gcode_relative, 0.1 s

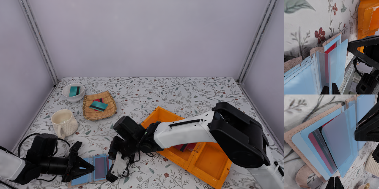R 207 139 31, 10 68 -73, 10 72 69, 0. L 158 208 26, 17 -86 -48, 12 -47 88, 3. Camera -165 -3 668, 76 3 -65, 3 -100 -2

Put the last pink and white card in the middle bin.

T2 G91 G1 X0.0 Y0.0 Z0.0 A0.0 B0.0 C0.0 S0.0
